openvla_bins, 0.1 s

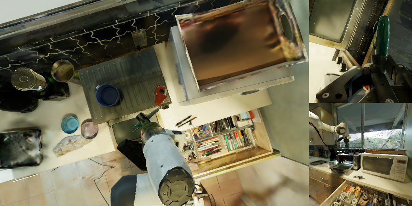R -35 71 555, -22 -24 95, -60 -73 -33, 18. Camera 917, 0 -5 -100

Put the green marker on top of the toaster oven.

122 122 130 128 128 128 0
